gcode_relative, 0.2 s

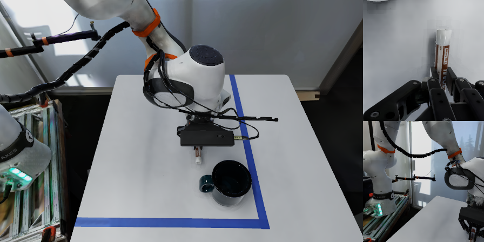R 512 -144 32, 1 0 -100, -92 39 -1, 17. Camera 319 -480 631, 24 58 -78, 93 -37 0

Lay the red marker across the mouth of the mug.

G91 G1 X2.0 Y-8.1 Z41.5 A0.0 B0.0 C0.0 S0.4
